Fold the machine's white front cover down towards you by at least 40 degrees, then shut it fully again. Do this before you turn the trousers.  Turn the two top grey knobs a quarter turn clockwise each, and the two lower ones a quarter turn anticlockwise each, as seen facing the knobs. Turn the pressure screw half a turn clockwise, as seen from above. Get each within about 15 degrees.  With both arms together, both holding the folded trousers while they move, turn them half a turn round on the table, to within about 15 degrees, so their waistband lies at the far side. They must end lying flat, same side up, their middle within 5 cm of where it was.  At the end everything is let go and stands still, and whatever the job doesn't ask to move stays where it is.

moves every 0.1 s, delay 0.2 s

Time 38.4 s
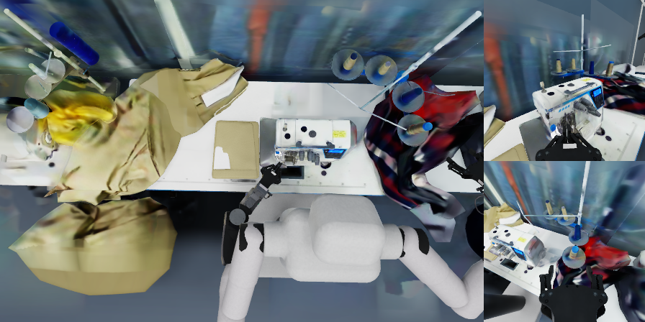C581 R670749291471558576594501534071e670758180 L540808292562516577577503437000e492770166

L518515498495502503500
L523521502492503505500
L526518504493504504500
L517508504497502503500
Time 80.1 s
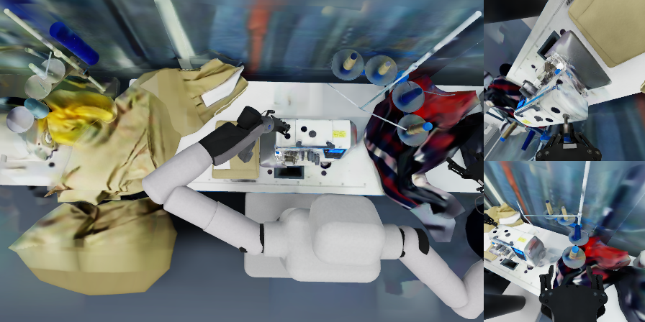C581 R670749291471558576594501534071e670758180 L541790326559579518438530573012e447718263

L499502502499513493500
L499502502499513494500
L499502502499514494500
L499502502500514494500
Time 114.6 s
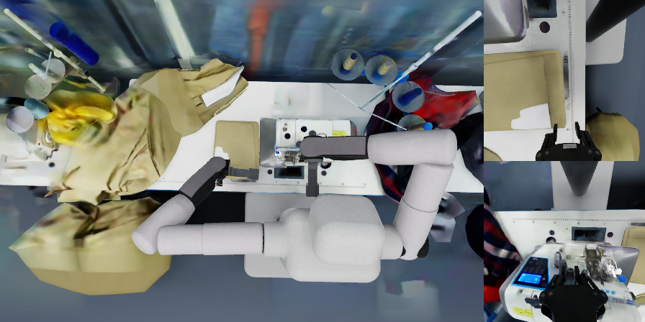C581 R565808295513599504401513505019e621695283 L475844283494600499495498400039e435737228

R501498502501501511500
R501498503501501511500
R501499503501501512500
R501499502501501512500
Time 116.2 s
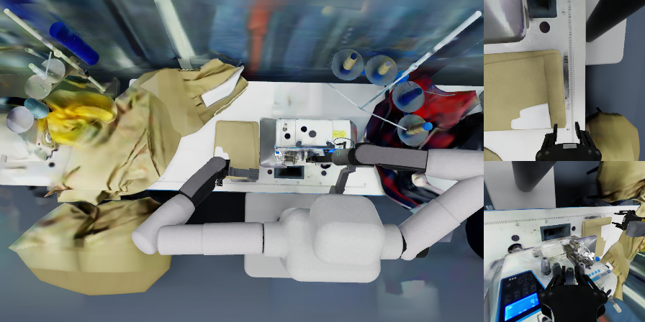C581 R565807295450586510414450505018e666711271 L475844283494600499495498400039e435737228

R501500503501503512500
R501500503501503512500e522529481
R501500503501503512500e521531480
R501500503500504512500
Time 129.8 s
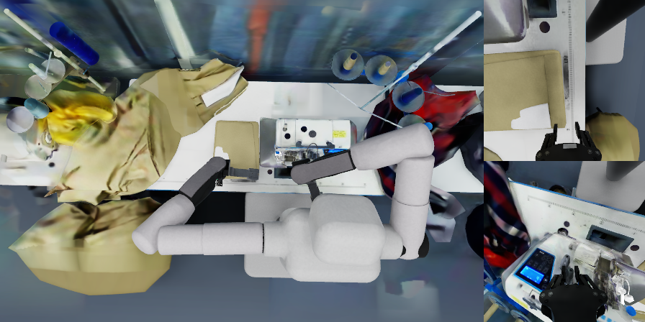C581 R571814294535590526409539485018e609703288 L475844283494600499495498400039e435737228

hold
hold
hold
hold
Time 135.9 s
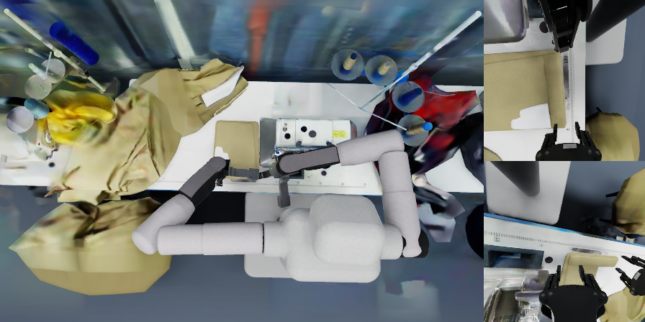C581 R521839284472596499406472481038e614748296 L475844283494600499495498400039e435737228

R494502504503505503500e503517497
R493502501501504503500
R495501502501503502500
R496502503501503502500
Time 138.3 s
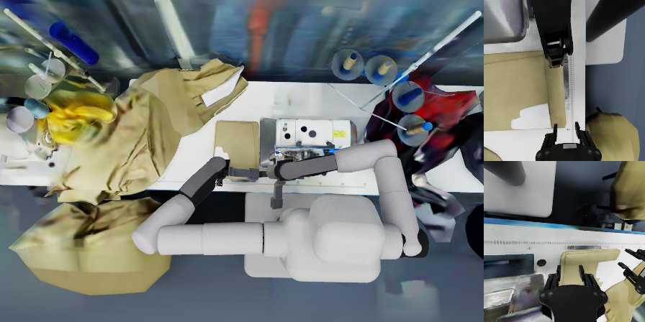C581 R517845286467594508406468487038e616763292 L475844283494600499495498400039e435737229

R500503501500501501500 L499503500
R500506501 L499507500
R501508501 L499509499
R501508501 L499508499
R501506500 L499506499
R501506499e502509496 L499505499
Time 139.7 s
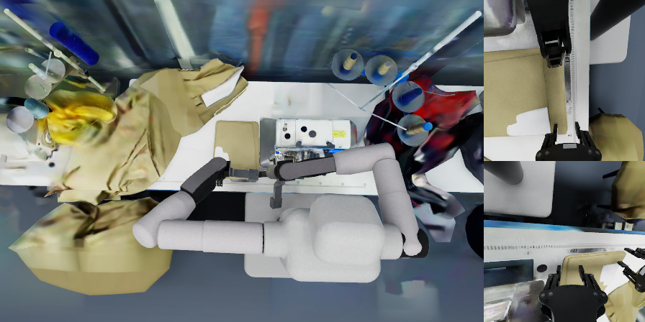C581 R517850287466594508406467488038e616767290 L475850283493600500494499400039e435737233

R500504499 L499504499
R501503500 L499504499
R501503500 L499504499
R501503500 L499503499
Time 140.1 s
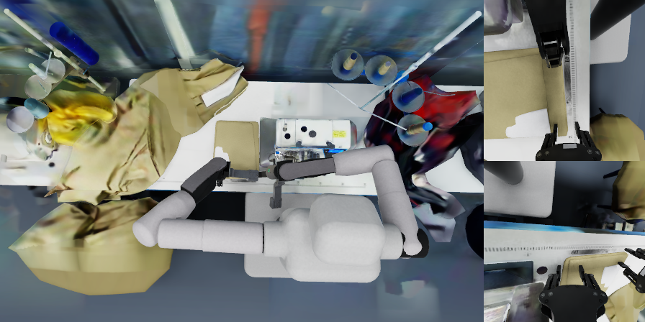C581 R516852287466594508406467488038e616769289 L475851283493600500493500400039e435737234

R501503501 L499503499
R501504501 L500504499
R501503500e502507496 L500503499
R500502499e502507496 L499502499
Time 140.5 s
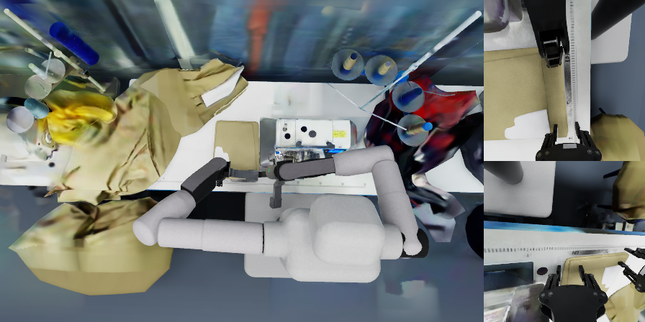C581 R516852287466594508406467488038e617770289 L475853283493600500493500400039e435737235

R500502499 L499502499
R500501500500501500462 L500502499501500500462
R500500500501501500462 L500501499500500500462
R500500500500500500475 L500500498500500500474
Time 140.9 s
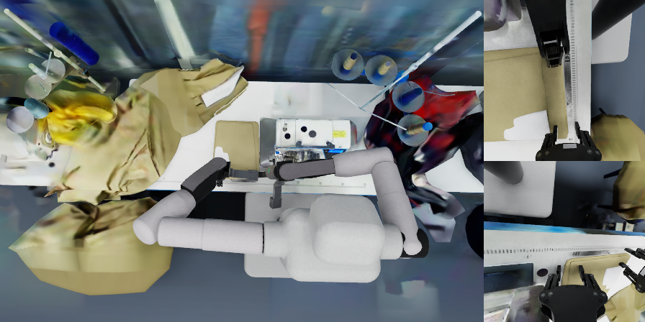C581 R516853287466594508406467488026e617772288 L475853283493600501493500400027e435737235

R500500499500500500491 L500500499500500500492
R500500500500500500491 L500500500500500500492
R500500500500500500491 L500500500500500500492
hold
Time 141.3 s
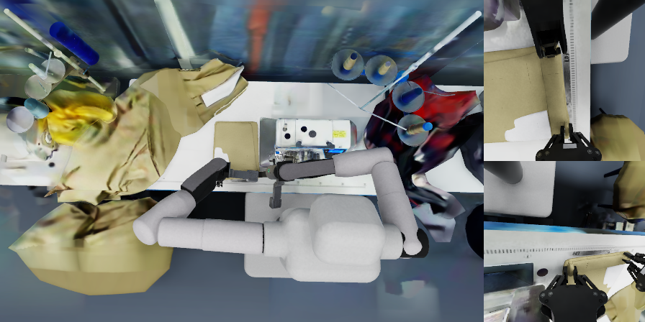C581 R516853287466594509406467488011e617772288 L475853283493600500493500400010e435737235

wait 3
R498500496499501501491 L497500499500502500492
R496499493497503501491 L495499498500503500492
R494498489495505502491 L493499496500504500492
R492498488495505502491 L491499496500505500492
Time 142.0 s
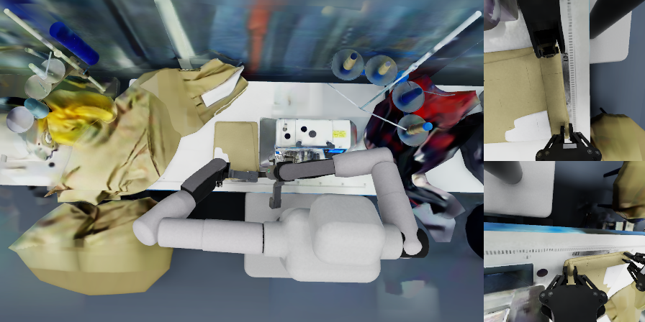C581 R516853286465593508406466491011e617772287 L474853282493600500491500400010e435737233

R492499487495505502491 L491499495500504500492
R492498487494505502491 L491499495500504501492
R492498487494505503491 L491499495500505501492
R492498486494506503491 L491499496500505500492
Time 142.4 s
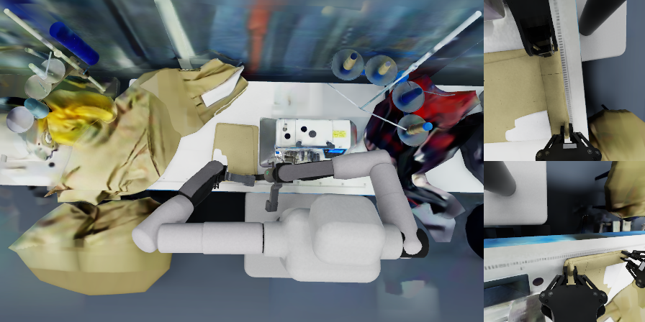C581 R513852281463593503407463500011e616775286 L471853281493600501484500401010e435737229

R494499489496504502491 L494499497
R493498490496504502491 L493499497500503500492
R491498488495505503491 L491500497500505500492
R490498485494505503491 L490500495500505500492e500495494
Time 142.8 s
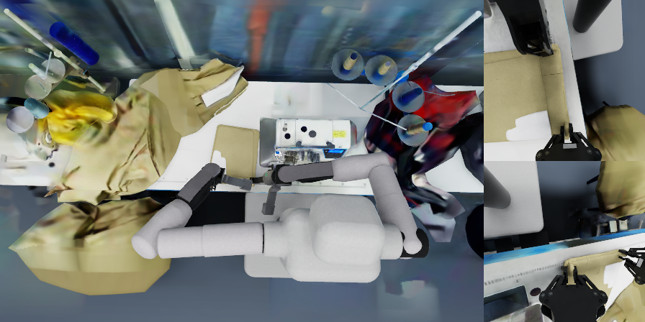C581 R510852277460592500409460508010e616778284 L468852279493600502477500403010e435737225

R493498489496504502491 L492500496e500494498
R492498488496504503491 L492501495499503501492
R490498486495504503491 L491501496499505501492
R490497485494505503491 L490500496500505501492
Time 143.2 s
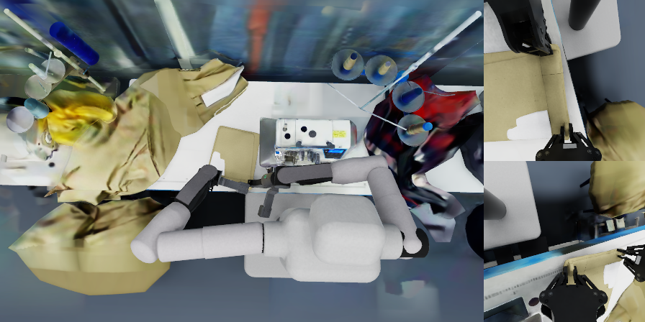C581 R508851273457590498411458517010e615781282 L466852278493600502472500404010e435736222

R492497489496504503492e500512490 L492500497500503500492
R491497490496504503492e500512489 L494500497500503500492
R490498488495505504492 L493500498500505500492
R490498487495505504493 L493500497500505500492
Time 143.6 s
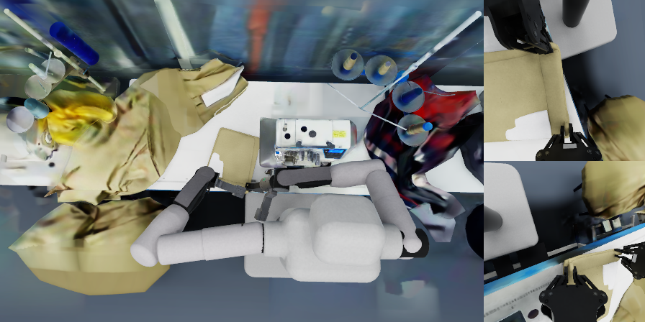C581 R504851269453588495414456524009e615784279 L463853277493600502466500406010e435735220

R492498489496504503493 L494500497500503500492
R492497490497504503493 L495500498500503500492
R491497490497504503493 L494499499500503500492
R491497490496503503493 L494500498500503500492
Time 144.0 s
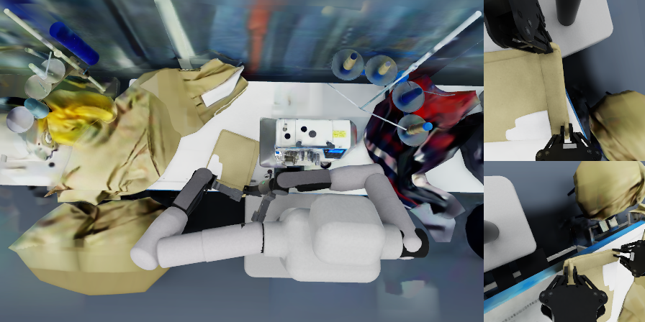C581 R502851265450586493417454532009e615788276 L461853276493600502460500408010e436735218

R492497491497503503493 L494500499500503500492
R493497492497503503493 L495500499500503500492
R494497493498502502493 L496499500
R494497494498502502493 L497499500501502500492
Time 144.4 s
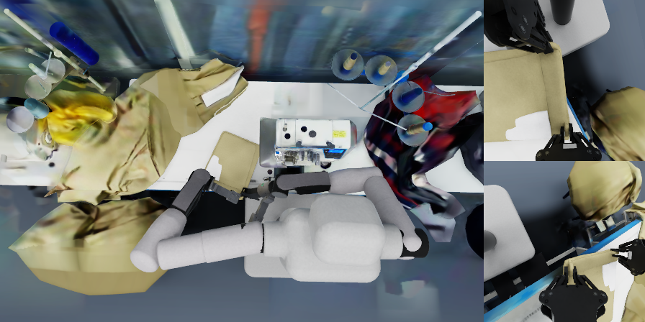C581 R499850262446584492420453537009e615790274 L459853275493600502456499410010e436734217

R494497494498502502493 L497500500
R494497493498502502493 L497500499500501500492
R494497493498502502493e500507492 L497500499500502500492
R494497494498502502493e500507492 L497499500
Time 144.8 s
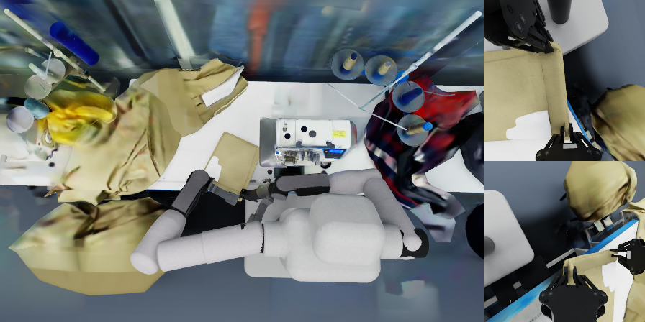C581 R498850261445583492422452541009e615791272 L458853274493600503454500411010e436734216

R495497494498501502493 L497500500
R496497495498501502493 L498500500500501500492
R496497496 L498500500
R496497496499501502493 L498499500500501500492
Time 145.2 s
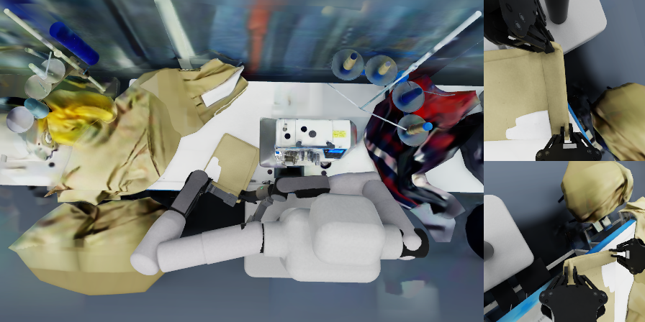C581 R497850259443582492424451543009e615793270 L457853274493600503452499412010e436734215

R496497496 L498499500
R497498496499501501493
R496498496499501501493 L498500501500501500492
R496497496499501502493 L498500501
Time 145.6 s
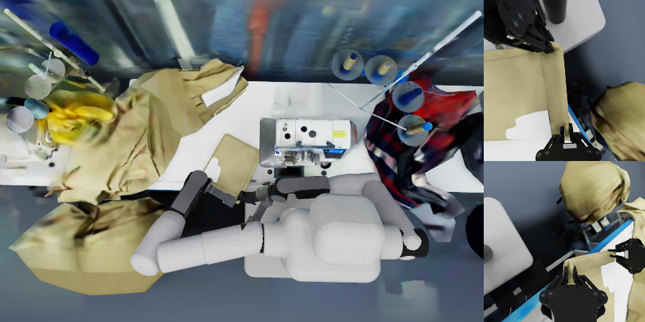C581 R496850258442581492425451544009e615794269 L457853274493600503451499413010e436734215

R495497496498501502493 L498500501501502500492
R496497496 L498499501
R496498496499502501493
R496498496499502502493e499505493 L499500500
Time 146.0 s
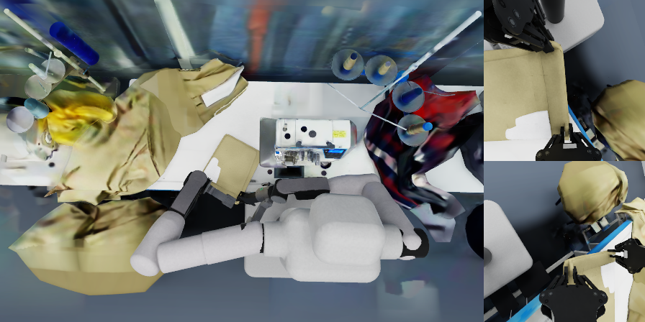C581 R495850257441580491426451546009e615794268 L456853274493600503449500414010e436734214

R496497496 L499500500500501500492
R497497497
R498497498
R498498498
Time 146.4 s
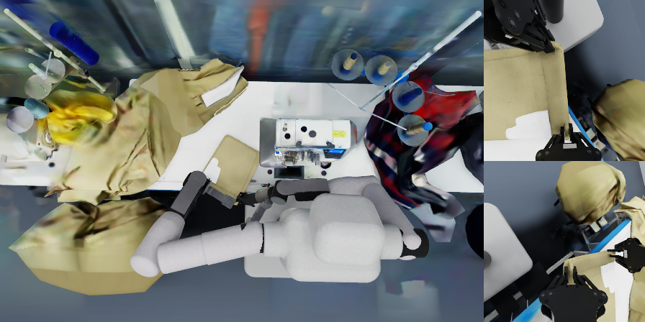C581 R494850257440580492427450548009e615795267 L456853273493600503448499414010e436733214

R498498498
R498498498
R499498499
R499498499
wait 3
R500500500500500500532
R500500500500500500532
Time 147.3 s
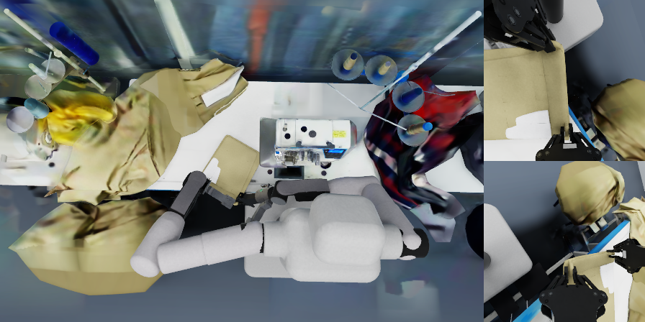C581 R494849256440579491428450548009e615795266 L455853273493600503448499414010e436733214

R500501501500500500525
R501502502500500499506
R502502502
R501501502
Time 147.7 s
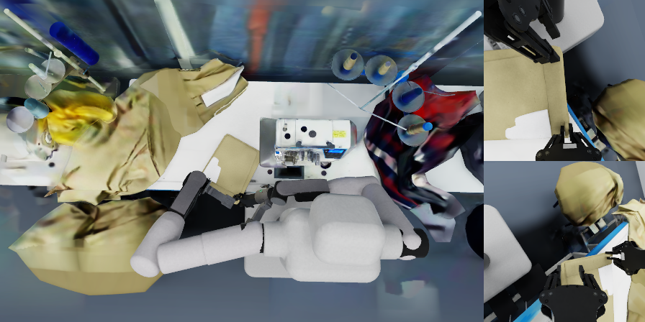C581 R494849256439579491428450547038e614795266 L456853274494600504448500414010e436733214

R501501501
R501496501
R501489501
R502489506501499499500
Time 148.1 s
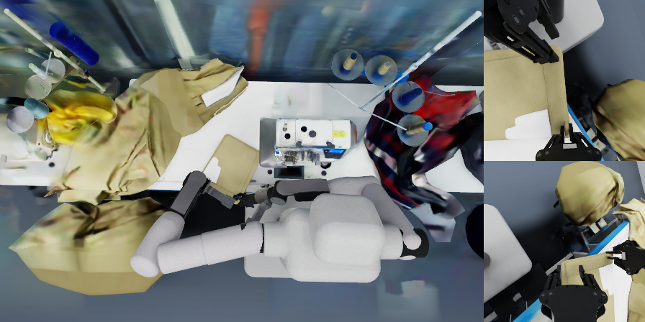C581 R494849256440579491427450548038e614795267 L456853274494600504448500414010e436733214

R504493511502497498500
R505496514503496498500
R505496516503496498500
R504498511502497498500
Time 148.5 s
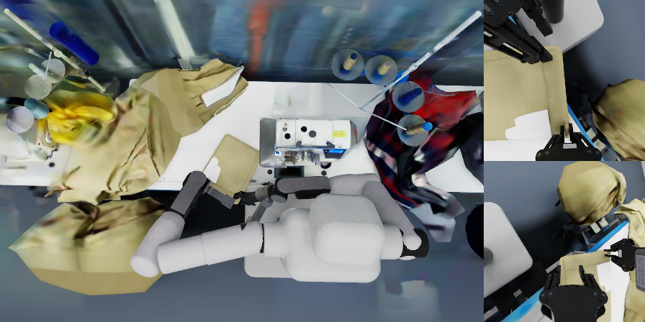C581 R495845259442581491425451544038e614793270 L456853274494600504448500414010e436733214

R504500512502498498500
R505501512502497498500
R506501515503496498500
R506502516503496497500
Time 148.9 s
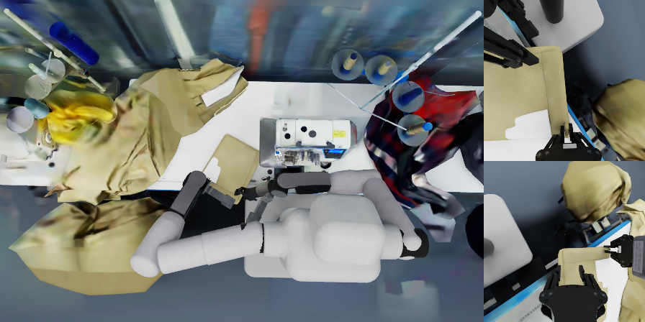C581 R497845263444583490422452539038e614790273 L456853274494600504448500414010e436733214

R507503516503497497500
R506502516503496497500
R505501511502497498500
R505501512502498498500
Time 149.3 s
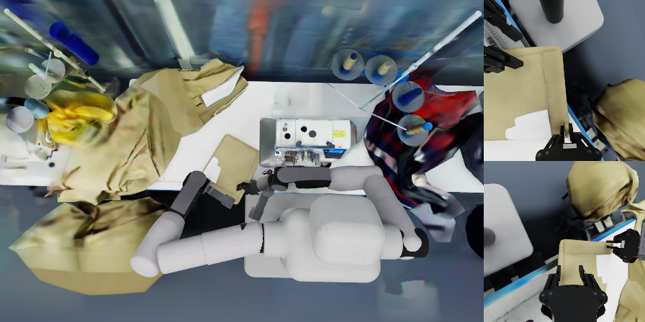C581 R500846269448585490418454533038e614788276 L456853274494600504448500414010e436733214

R506501512502497498500
R507502514503497498500
R507502513503497498500
R507502512502497498500
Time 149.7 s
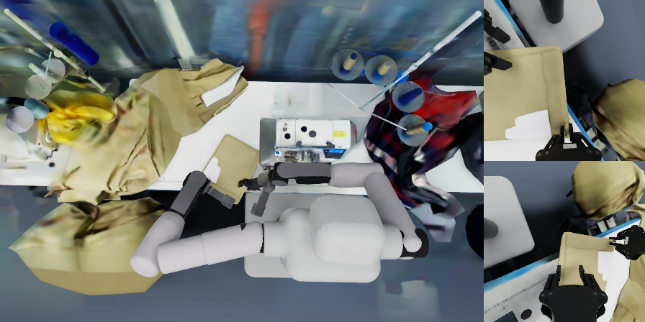C581 R501846273451586491416455528038e615785278 L456853274494600504448500414010e436733214

R507503511502498498500
R507502510502498498500
R506502509
R505502509501499499500
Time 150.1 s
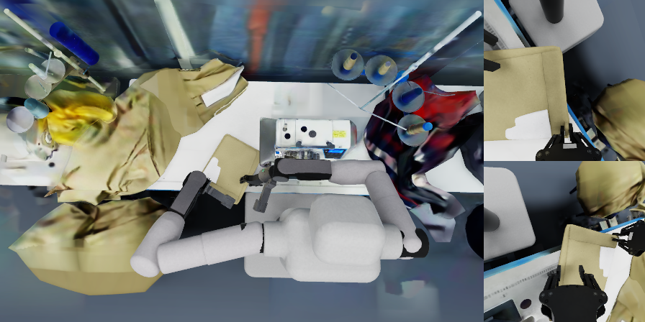C581 R504847277453588491414456524038e615783280 L456853274494600504448500414010e436733214

R504502506e501492507
R503503504e501493506
R503506505501499499500
R503506503
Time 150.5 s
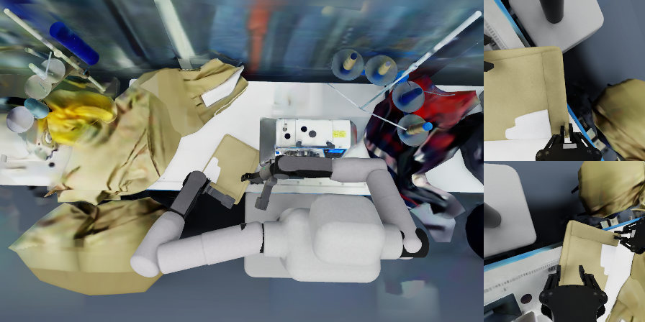C581 R505847279453588491413456523038e616782281 L456853274494600504448500414010e436733214

R502505502
R501505501
R502505501
R502505500
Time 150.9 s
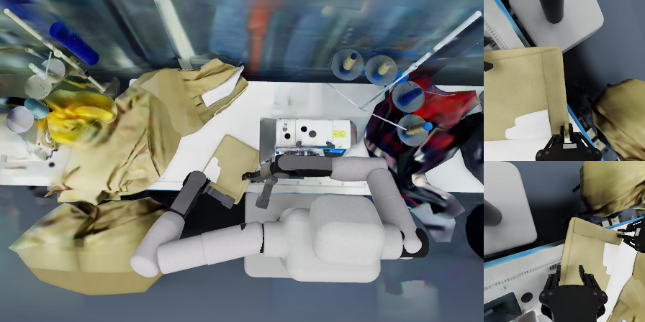C581 R505849280454588491413457522038e616781281 L456853274494600504448500414010e436733214

R502505501
R502505501
R502503501
R502503500
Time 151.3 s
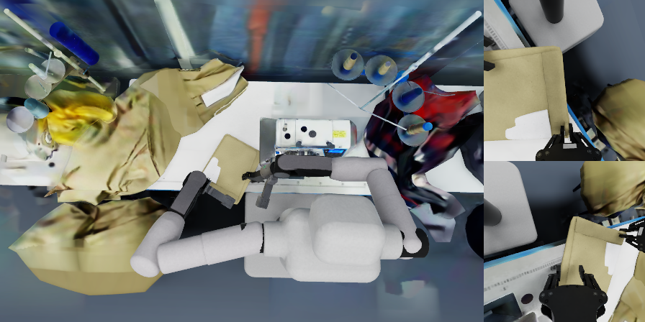C581 R506850280454588491413457522038e616782281 L456853274494600504448500414010e436733214

R501504500
R501505500
R501505500
R501505499
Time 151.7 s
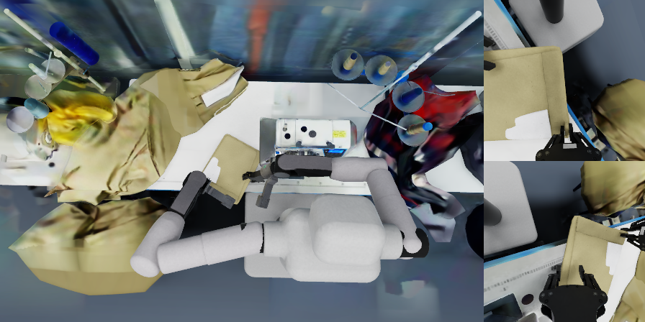C581 R506851281454588491413457523038e616782281 L456853274494600504448500414010e436733214

R500505499
R500504499
R500502499
R500501499
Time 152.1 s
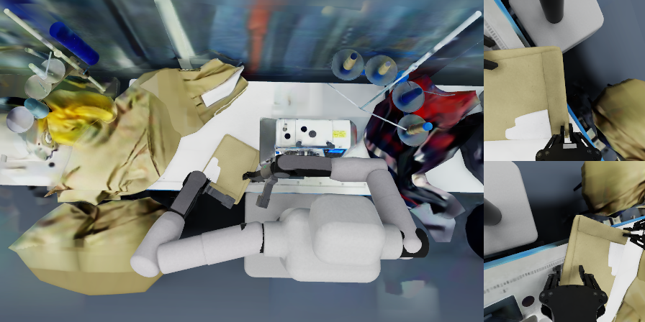C581 R506853281454588492413457523038e616782281 L456853274494600504448500414010e436733214

R500501499501499500462
R500501499501499500462
R499501499500499500475
R499500499500500500491
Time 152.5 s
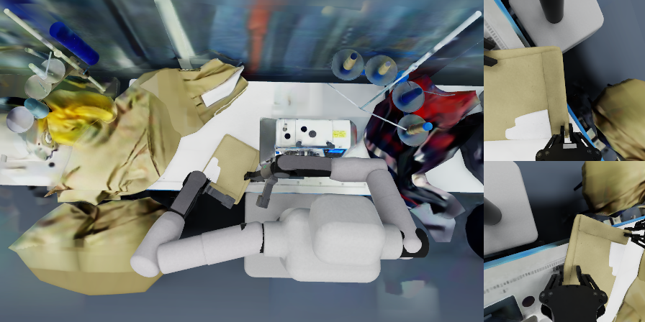C581 R506853281455589492412457522011e616782281 L455853274493600503448499414010e436733214

R499499499500500500491
R499499499500500500491
hold
hold
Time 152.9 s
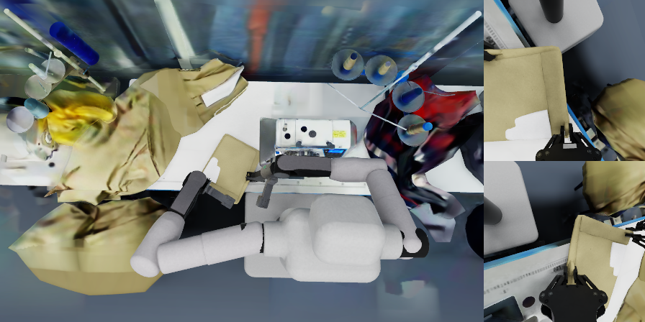C581 R506853281455589492412457522011e616782281 L455853274493600503448499414010e436733214

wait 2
R498499498499502500491 L499500502500502500492
R497498495497504500491 L497500504500505500492
R495497491494508501491 L495500508500509501492
R494496489492511501491 L494500511501511501492
R493496488491513501491 L494499513501513500492
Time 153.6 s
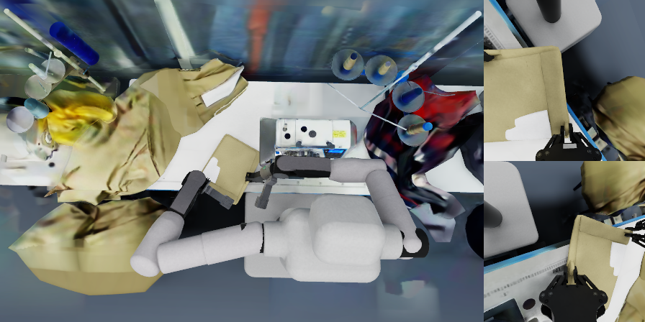C581 R505853279454588491414458529011e615784279 L454853275493600504443499418010e436734215

R492495487491513501491 L494499513501514500492
R494496491494508501491 L496500509501509500492
R493497491494509502491 L497500509500508501492
R492497490493512502491 L497500512500512501492
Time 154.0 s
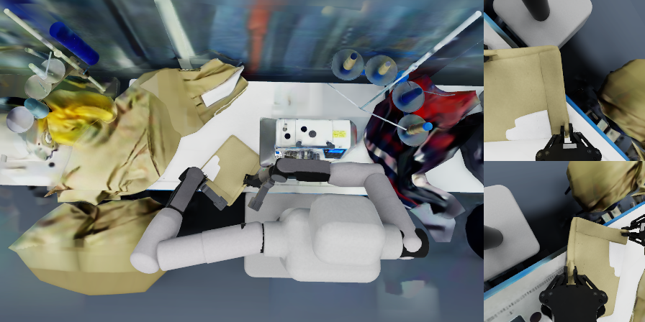C581 R503851275452587489420461546010e615787276 L451853279493600506431500428010e436734217

R494497492495508502491 L498500509501509500492
R493497493495508503491 L499499509501508500492
R492497493493510503491 L499499510501510500492
R493498493494509502491 L500499510501509500492
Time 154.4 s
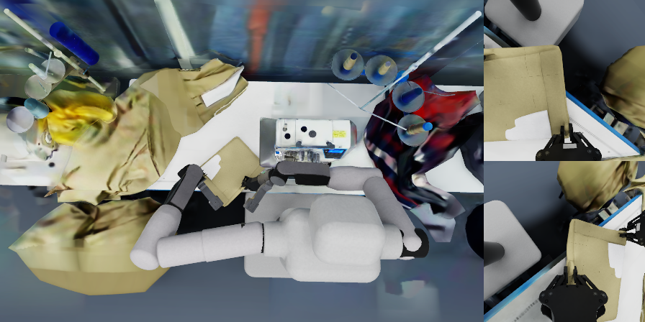C581 R500850272448585489428464559010e615790273 L450853282493599508422499438010e435734219

R494498494495508502491 L500499510501508500492
R493497493495508503491 L500500511500508500492
R493497493495508503491 L500500511500508500492
R495498495496506502491 L500499509501507500492
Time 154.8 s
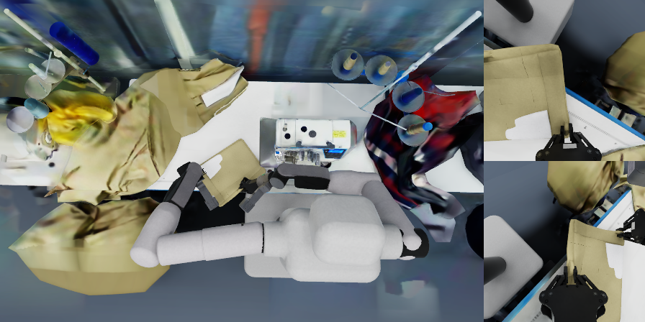C581 R497849269444582490437466570010e614794269 L449853286494599509415499448010e435735221

R495499495496506502492 L501499508501506500492
R495499496496506502492 L501499508501506500492
R495499495496506502492 L501499508501506500492
R495498496497505502492 L501499507501505500492
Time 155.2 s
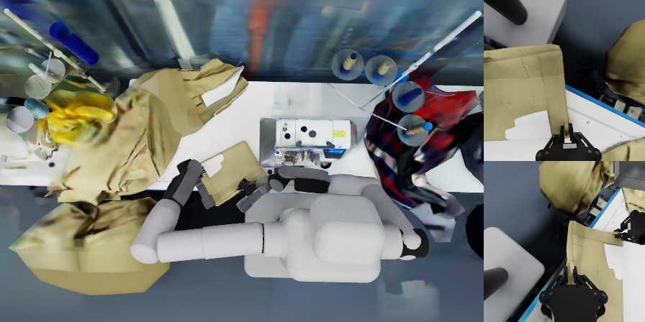C581 R495848268441580491445469577010e614796265 L449853288494599510410499456010e435735223

R496498496497504502492e500502497 L501499506501504500492
R497498497497504502492 L501499506501503499492
R498500498498503501492 L502499506500504499492
R498501497498503501492 L502499506500504500492
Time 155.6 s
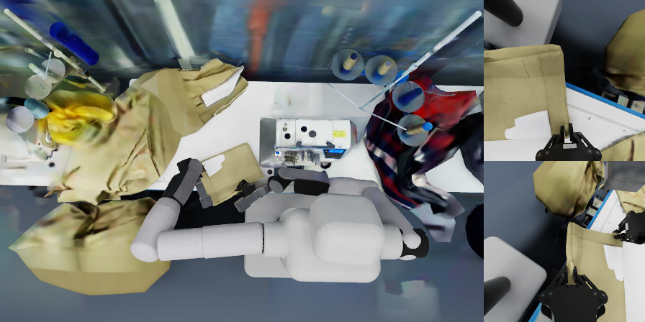C581 R493847267438578491451470582010e614798263 L449853290495599511408499461010e435736224

R498500498498503501492 L502499506501503500492
R497499498498503501492 L502499506501503500492
R497499498498503501492 L501499506501503500492
R497499498498503502492 L502499506501503500492
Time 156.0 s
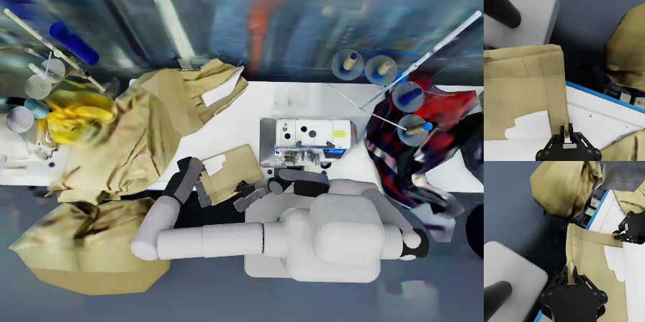C581 R492848266437577492455472584010e614799261 L449853291495599511406499465010e435736225

R497499498498503502492 L502499505501503500492
R497499498498503501492 L502499505501503499492
R499500498 L502499504
R498499498499502501492 L502499505500502500492
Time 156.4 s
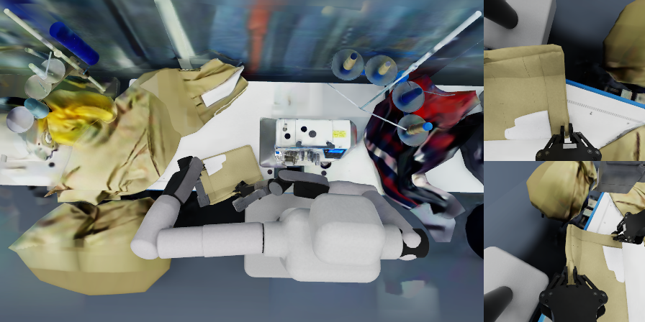C581 R491847265435576493459473587010e614800259 L449853292495599512405499469010e435736226

R497499498499503502492 L502499505500503500492
R497499498498503502492e501500499 L502499506501504500492
R498500498498503501492e501499501 L502499505501503499492
L503499504
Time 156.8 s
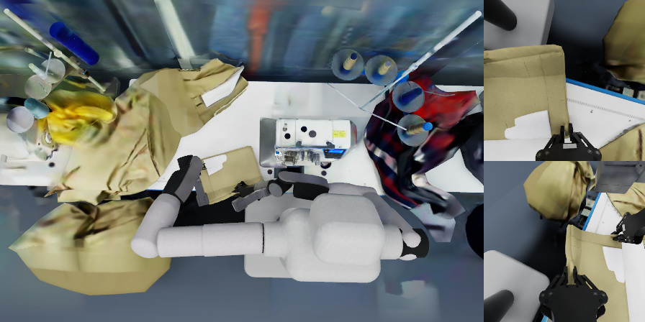C581 R490846265433574494463474589010e614801258 L449853293495599512404499473010e435736226

L502499503
L502498503
L502498503
L502499503
